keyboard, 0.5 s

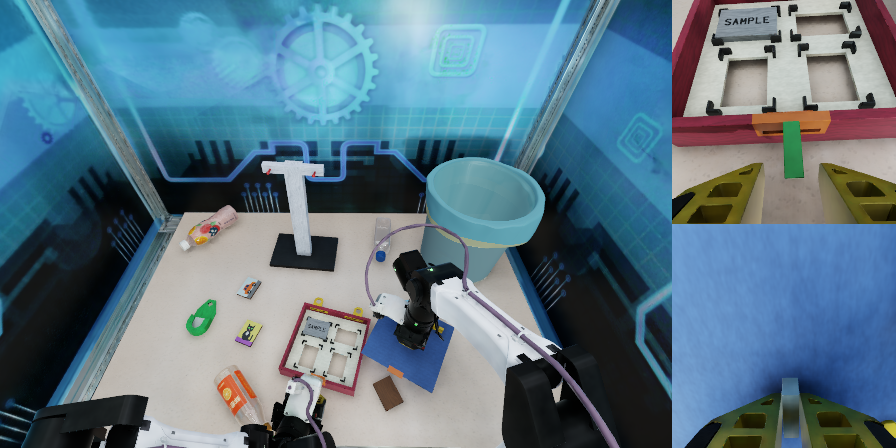R 160 709 322, -2 100 6, 50 -4 87, 8. L -69 767 216, 21 58 79, 96 3 -29, 29. Camera 807, -1 72 69, 100 1 0

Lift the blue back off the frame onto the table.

R> d54 f21 s6 k3 e3 x8 L> a11 r15 w5 k2 q5 l1 z5
